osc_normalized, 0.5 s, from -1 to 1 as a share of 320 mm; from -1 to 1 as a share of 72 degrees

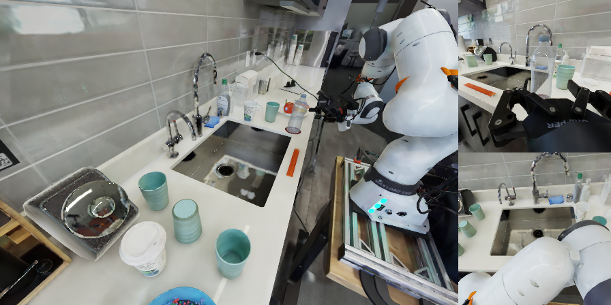R 291 -421 287, 87 49 2, 49 -87 2, 88. Camera 276 611 681, 35 -72 -60, -88 -48 5

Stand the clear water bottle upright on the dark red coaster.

[-0.001, -0.001, 0.003, 0.002, 0.000, 0.002, -1.00]
